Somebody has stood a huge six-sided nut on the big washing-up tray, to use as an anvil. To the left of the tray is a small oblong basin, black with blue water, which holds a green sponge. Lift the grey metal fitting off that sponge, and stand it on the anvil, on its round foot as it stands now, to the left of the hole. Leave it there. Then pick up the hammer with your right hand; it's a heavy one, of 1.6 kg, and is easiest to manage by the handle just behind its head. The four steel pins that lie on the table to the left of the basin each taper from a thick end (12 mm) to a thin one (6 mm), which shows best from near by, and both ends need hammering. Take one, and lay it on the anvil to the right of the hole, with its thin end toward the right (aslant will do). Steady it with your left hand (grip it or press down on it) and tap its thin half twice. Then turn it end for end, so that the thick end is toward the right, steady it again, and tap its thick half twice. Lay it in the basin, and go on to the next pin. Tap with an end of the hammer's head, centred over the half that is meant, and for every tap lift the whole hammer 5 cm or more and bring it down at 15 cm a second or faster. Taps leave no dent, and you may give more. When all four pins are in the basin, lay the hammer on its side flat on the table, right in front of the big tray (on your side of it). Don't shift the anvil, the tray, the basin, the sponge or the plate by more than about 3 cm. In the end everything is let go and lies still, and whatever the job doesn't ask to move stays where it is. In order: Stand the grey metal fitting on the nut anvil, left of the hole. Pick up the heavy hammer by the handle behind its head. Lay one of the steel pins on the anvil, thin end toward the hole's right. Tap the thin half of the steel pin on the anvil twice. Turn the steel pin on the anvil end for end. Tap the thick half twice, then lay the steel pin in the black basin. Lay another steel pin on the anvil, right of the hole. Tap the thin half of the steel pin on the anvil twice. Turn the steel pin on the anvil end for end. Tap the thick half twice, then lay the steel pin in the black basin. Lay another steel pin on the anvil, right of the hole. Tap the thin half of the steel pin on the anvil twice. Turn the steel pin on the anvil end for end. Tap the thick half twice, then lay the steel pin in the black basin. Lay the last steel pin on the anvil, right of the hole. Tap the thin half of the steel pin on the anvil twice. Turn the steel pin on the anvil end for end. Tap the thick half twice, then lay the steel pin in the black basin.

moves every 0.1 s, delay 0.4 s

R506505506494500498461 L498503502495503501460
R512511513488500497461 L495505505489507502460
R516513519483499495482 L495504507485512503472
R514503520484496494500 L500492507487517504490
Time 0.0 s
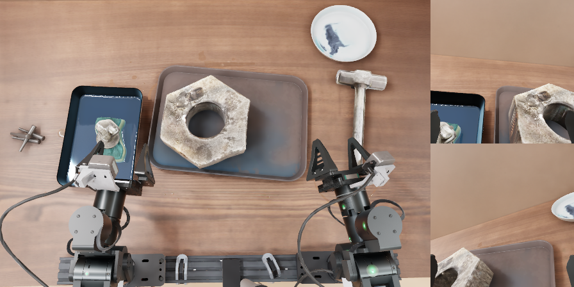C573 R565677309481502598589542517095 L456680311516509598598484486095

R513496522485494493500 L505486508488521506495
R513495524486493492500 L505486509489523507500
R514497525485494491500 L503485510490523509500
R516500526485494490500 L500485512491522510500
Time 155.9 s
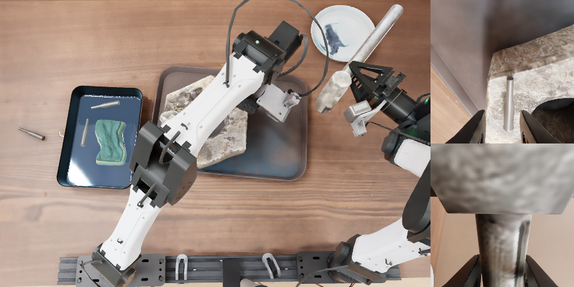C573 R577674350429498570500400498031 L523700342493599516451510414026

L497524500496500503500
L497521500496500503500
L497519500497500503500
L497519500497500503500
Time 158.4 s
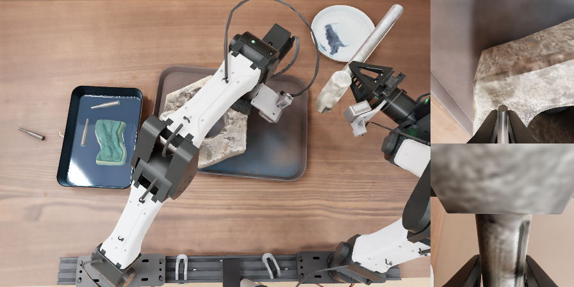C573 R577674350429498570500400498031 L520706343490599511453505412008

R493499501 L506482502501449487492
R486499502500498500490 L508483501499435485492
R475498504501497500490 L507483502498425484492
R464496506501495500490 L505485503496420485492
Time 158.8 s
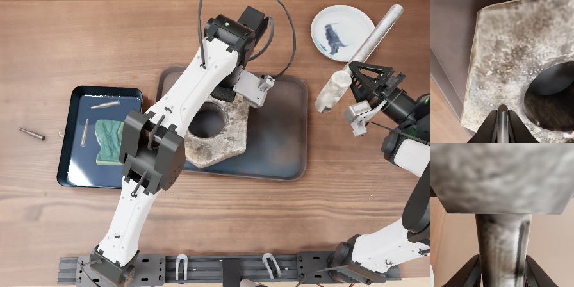C573 R577674350429498570500400498031 L509704348492600506468503405008

R456495506501494500490 L505485502493417486492
R454494506501494500490 L506485500491417487492
R457493507502495500490 L506486500489417489492
R459491509502496499490 L506486500488416490492
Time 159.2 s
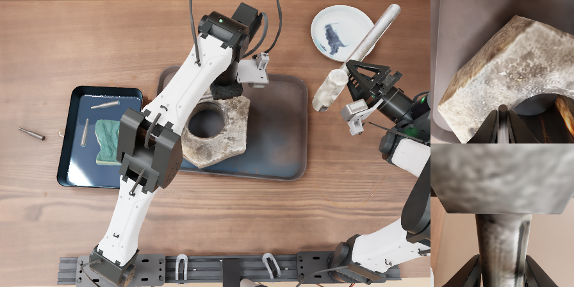C573 R576674351429498571501400498031 L510703348499600501517501402008

R460489510503496499490 L506487501486416491492
R460486512505496499490 L505487501484417492492
R460481513508496499490 L504488501484417495492
R462480515508496499490 L504489501485422498492
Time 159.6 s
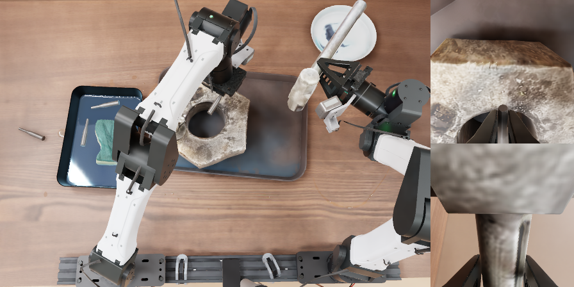C573 R560674352424499565501400500031 L510703348510599497582490444008

R472480515508497499490 L505489501490440499492
R476482515508498499490 L504488502493452500492
R479486515507498499490 L503488501494462500492
R480487516507499499490 L502488501496468500492
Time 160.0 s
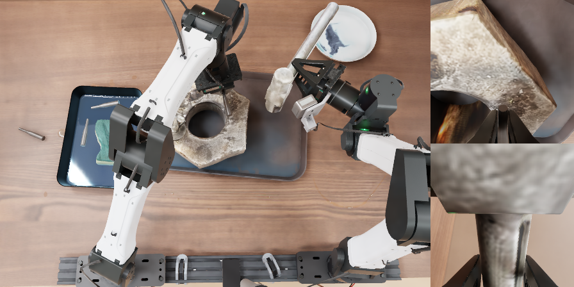C573 R547676353421502562502400505031 L509703348520598494596482523008

R480487515507498499490 L503488502497473500492
R483488514507498499490 L502488501498479500492
R485490514506498500490 L503488502500487499492
R485491514506498500490 L503488502501492499492
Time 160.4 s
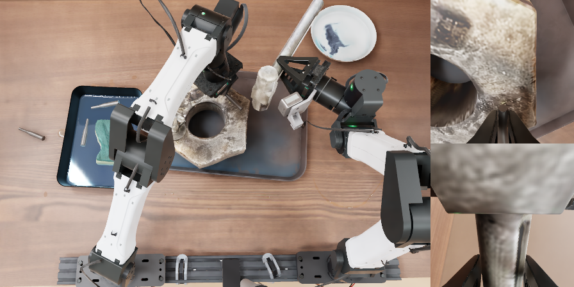C573 R538675354420502560501400504031 L509704347521598494567490573008

R485491514506498500490 L503488502502496499492
R484490513507498500490 L503488502503497499492
R485488513507497500490 L503488502503498499492
R487487512508497500490 L502488502
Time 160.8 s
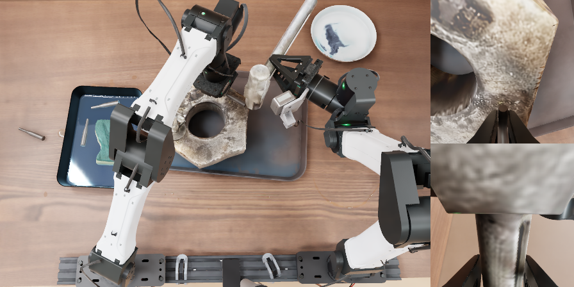C573 R535675354420502560500400504031 L509704347521598494553494585008

R489485512508497500490 L502489502
R491485512508497500490 L501490502
R491485512508497500490 L500492501
R491485511508497500490 L500492501
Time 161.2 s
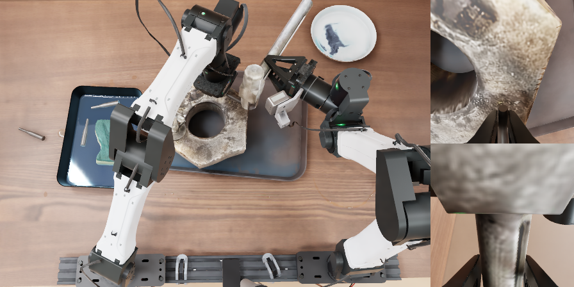C573 R533676355420503560500400505031 L509703347521598494550494586008

R491486511508497500490 L500492501
R493487508507497500490 L500493500
R495488505505498500490 L499494500
R497491502503498500490 L500494500
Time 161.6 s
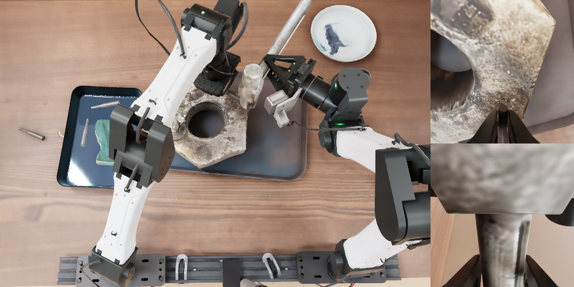C573 R532676355420503560500400505031 L510703348522598496549493587008

R498495500 L500495500
R499499499 L500497500
hold
hold
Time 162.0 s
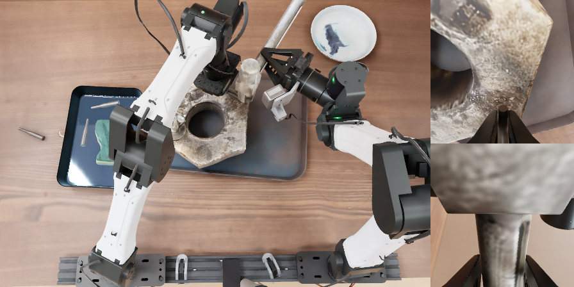C573 R531674358419501559499400500031 L510702348522598496549493587008

hold
hold
L500507500498500501492
L500514499497500501492
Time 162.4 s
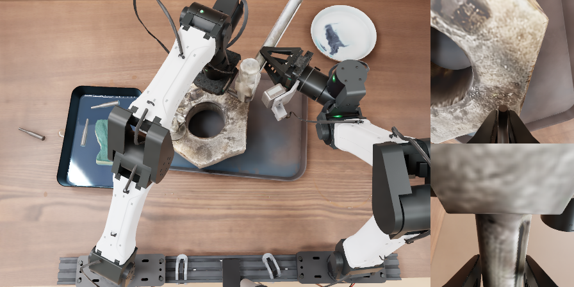C573 R530673358418500558500400498031 L510701348522597497549491587008

L500521500496500502492
L499529499494500503492
L499534499493500504492
L499540499492500504492
R499495501498501500490 L500540499492500504492
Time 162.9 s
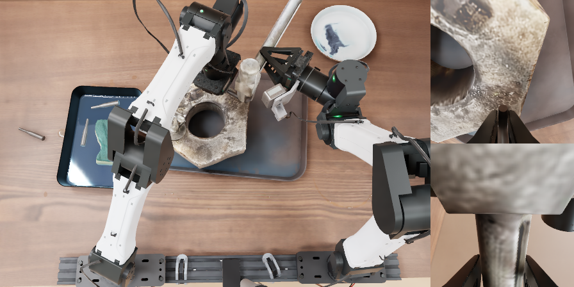C573 R530673358418500558500400498031 L510700348522597497549492587008

R498489501495501499490 L500537499493500504492
R498481500496500499490 L500530499494500503492
R500468498 L499526500495500503492
R501474497507500501490 L499524500496500502492
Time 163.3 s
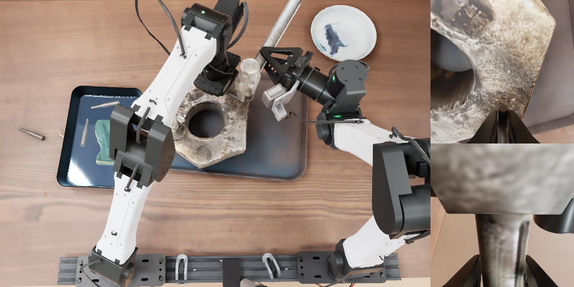C573 R530673358418500558499400499031 L510703348521598494549494587008

R500486495510499502490 L500524500496500502492
R500503493509498501490 L499525499495500503492
R499529492502498500490 L499525498495500503492
R500557491497498500490 L499522499496500502492
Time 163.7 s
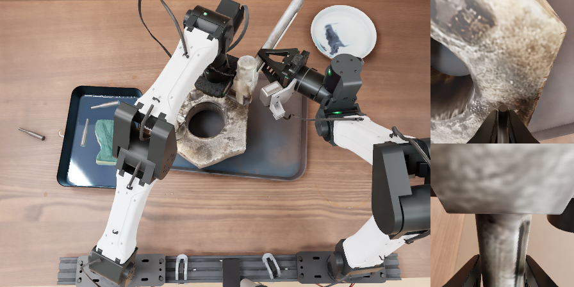C573 R530678360420509559498401512031 L510706348520598493549496587008

R501573490495499500490 L499514499
R501577489492500496490 L499513499
R501573490490500492490 L499512499
R502533490491501494490 L499511499
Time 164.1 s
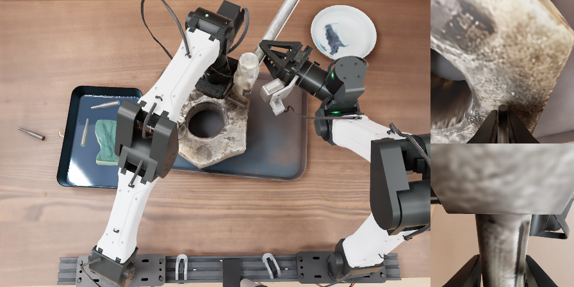C573 R529672361419495558500400492031 L510709348519598491549499587008

R502502489494500495490 L498509499
R502492488494500496490 L498509499
R501475486498499497490 L498509499
R500459485502497500490 L499509498
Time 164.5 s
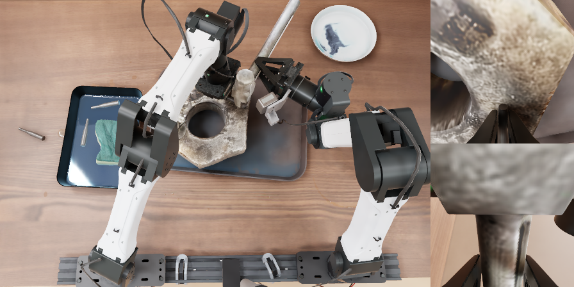C573 R529688361419498558500400496031 L510710348520598490549499587008

R500449486504497501490 L499509498
R500437488506497502490 L498508499
R500431489506497503490 L498508499
R499432492506497503490 L499508499
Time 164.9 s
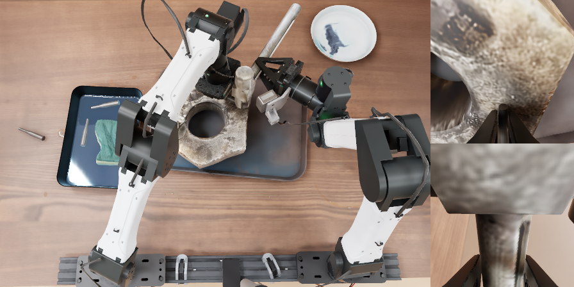C573 R530689361420507560496400507031 L510710348520598490549499587008

R499458492507498503490 L499508499
R499486491507498503490 L499508499
R499514491504497502490 L499509499
R499538490498497502490 L498509499
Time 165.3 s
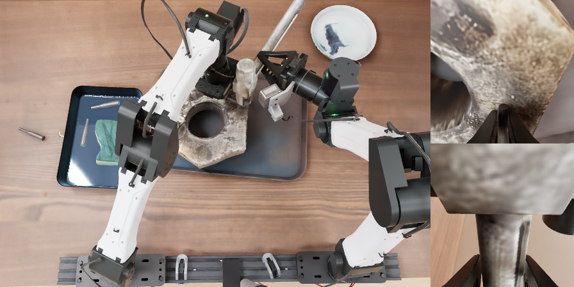C573 R530679360420509560496401510031 L510710348520598490549499587008

R500563490493497501490 L498509499
R502577489491499501490 L499509499
R502577489490500497490 L499510498
R503570490489501493490 L499510499
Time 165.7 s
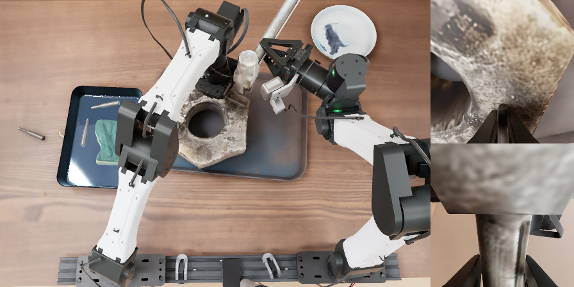C573 R530669361420498560498400495031 L510710348520598490549499587008

R503531490491501494490 L498510498
R503502489494501495490 L498509498
R503493488494501496490 L498509498
R502476487498499498490 L499509499
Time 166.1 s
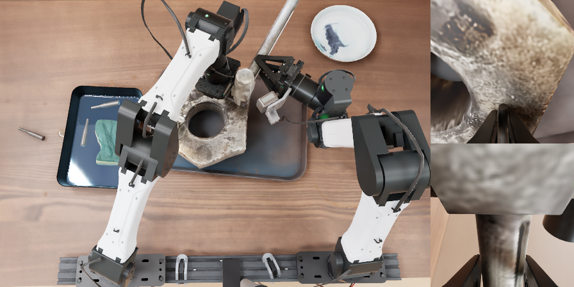C573 R529686361418497557499400493031 L510710348520598490549499587008

R501460486 L498509499
R501449486504498502490 L498509499
R509451486507499502490 L499496499501500500492
R517459487508499503490 L499483499504500499492
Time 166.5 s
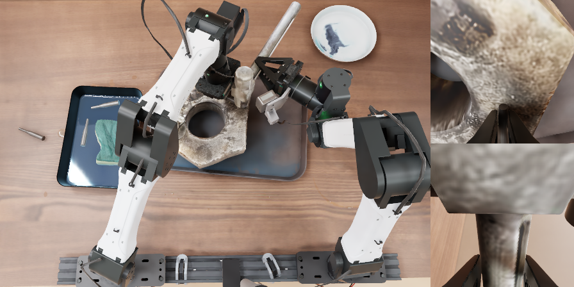C573 R529689362420504560498400503031 L510710348520598490549499587008

R527473485504500502490 L489472500505500499492
R536485485502501502490 L479462501505500498492
R532490485 L481460500505501498492
R533493481499502502490 L470455503505501499492
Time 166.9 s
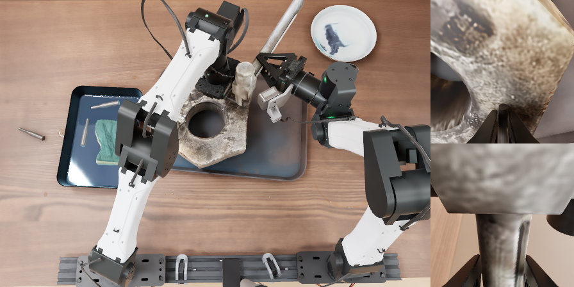C573 R530682360420505560496400504031 L510710348520598490549499587008

R533494477499501502490 L465450504506501499492
R535493474499500502490 L461446508508501499492
R538492475499501502490 L460443511509501498492
R540492476499502502490 L459443509511501498492
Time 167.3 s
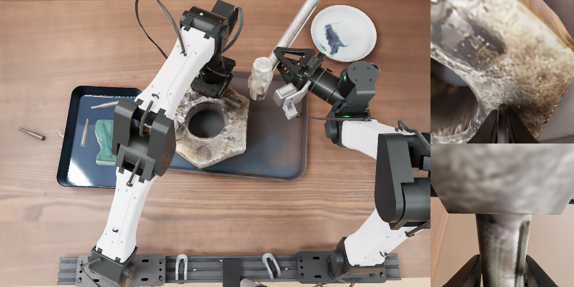C573 R540678361422502563497400500031 L506710348518598488549501587008

R539494476499502502490 L459447508512500498492
R537497475498501502490 L458452502511499498492
R536500475497501502490 L456456497509498499492
R535501475497501502490 L455461494507496500492
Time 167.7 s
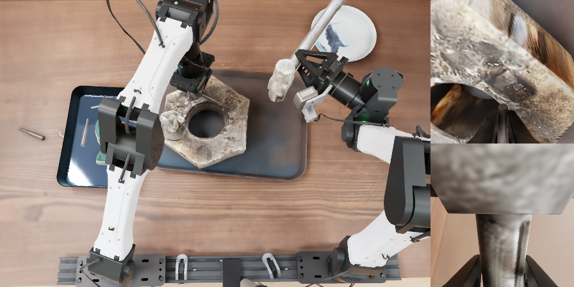C573 R550677359424501565498400499031 L494706348516598484547507588008

R535502475496502502490 L456465494506495501492
R530502477496502503490 L456467492506494501492
R525503478495501503490 L456467491507494501492
R512505481495500503490 L457468487508494501492
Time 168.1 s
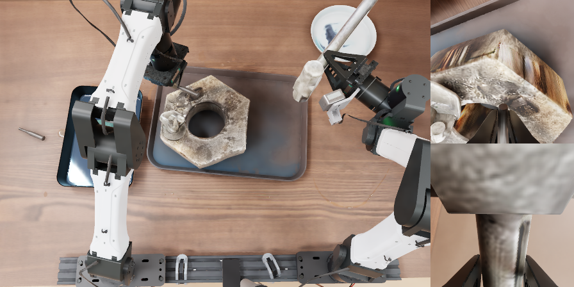C573 R566674356428498569498400495031 L478700350516598489543504590008

R503507484493500504490 L458470484509495501492
R499507487494500504490 L461474477510497501492
R498507488494501504490 L464478473510499502492
R499507489494501504490 L469481468510501502492
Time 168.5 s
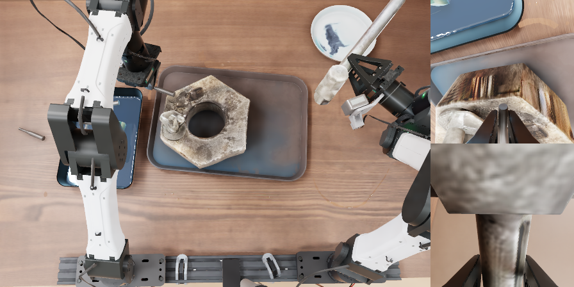C573 R577672353429496571497400492031 L464699349515598489535505594008

R500509490493502504490 L472484466510502503492
R500508491494502504490 L473486464510502503492
R501505494496502502490 L473487464509502503492
R502502498497502501490 L473489465509503503492
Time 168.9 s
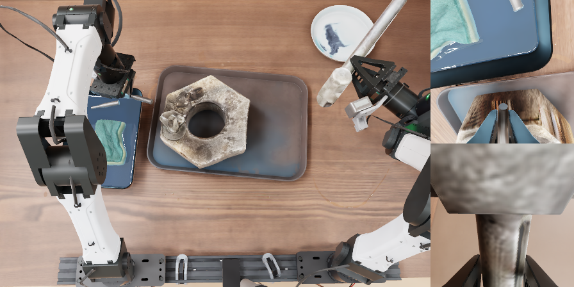C573 R577672352428496569497400491031 L452700344514599493529502596008

R503500500 L474490466510503504492
R502500500 L474492465510503504492
L474492465510503504492
L474493466509504504492
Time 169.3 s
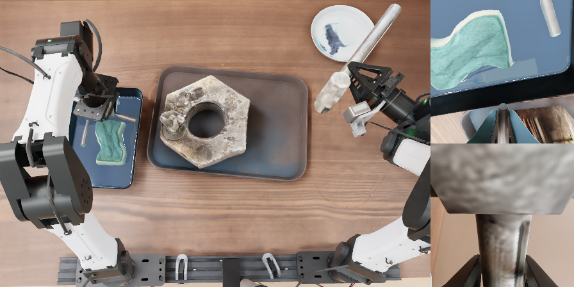C573 R576674350428497569501400497031 L443704334513599498528498596008

L475494467509504504492
L475496467509504504492
L475496467509504504492
L480503473506505503492
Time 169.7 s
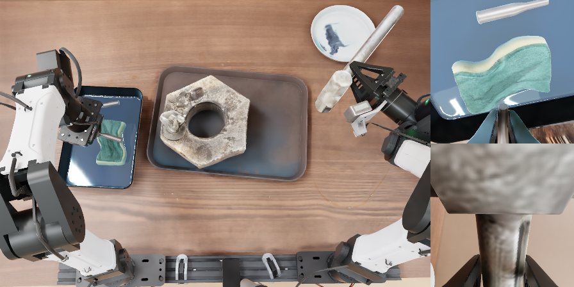C573 R577674350430498571501400498031 L432708322510599505527493596008

L486507480503505501492
L494504488502505501492
L498506493500504499492
L500509497499503499492
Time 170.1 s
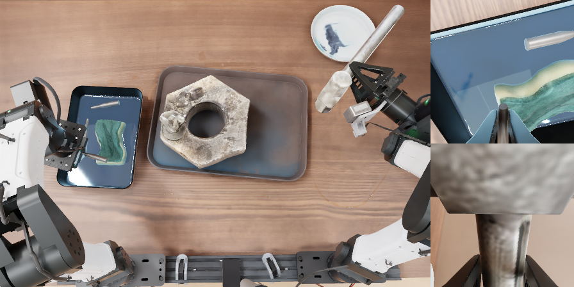C573 R577674350430498571500400498031 L424712312508599509527490596008

L501511497498502498492
L501506497
L501502498500501499492
L500501499500501499492
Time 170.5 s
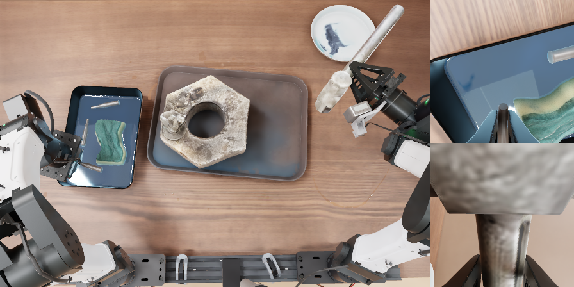C573 R577674350430498571500400498031 L420717307508599508529490595008

L500501499500501499492
L500500500500501499492
L499499501
L499499501501501500492
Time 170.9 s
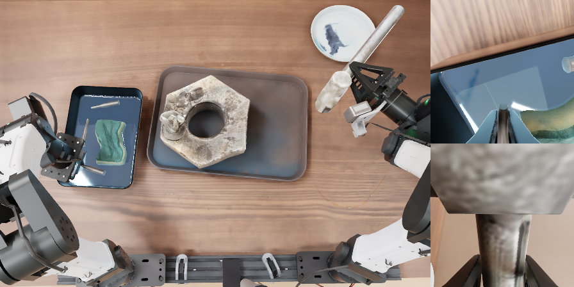C573 R577674350430498571500400498031 L421722307511599503530494595008

L499496502
L499494501
L498491502
L498490503503500501492
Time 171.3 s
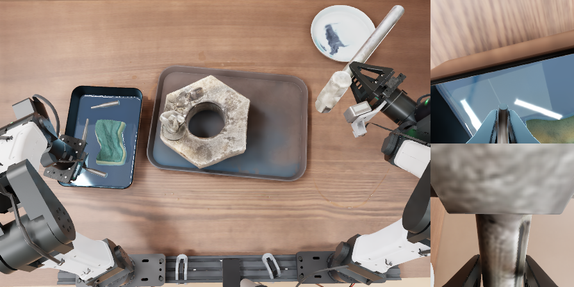C573 R577674350430498571500400498031 L421726306512599500530496595008

L498491502
L498491502503501501492
L498491502503501501492
L498491503503500501492
L499491504503500501492
L499493503
L500496502
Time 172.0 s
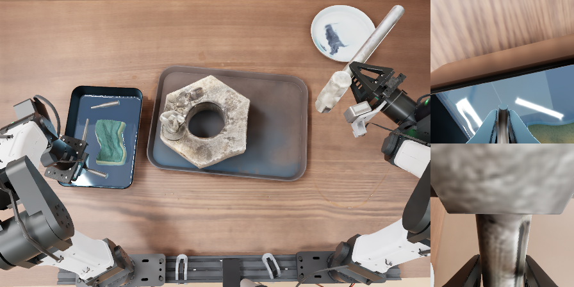C573 R577674350430498571500400498031 L421727306513599499530497595008

L500498502
L500498501
L500498501
L499498502
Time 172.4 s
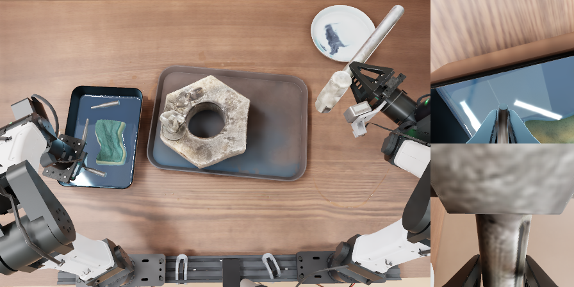C573 R577674350430498571500400498031 L421725306512599501531495595008

L499499502
L499499502
L499499502
L499499502
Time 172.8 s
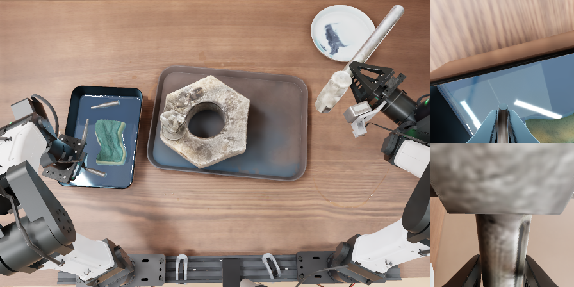C573 R577674350430498571500400498031 L421725306512599501531495595008

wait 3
L500505500498500499492
L500510500496500498492
L501516499494500497492
L502522496492500496492
L503519495493500497492
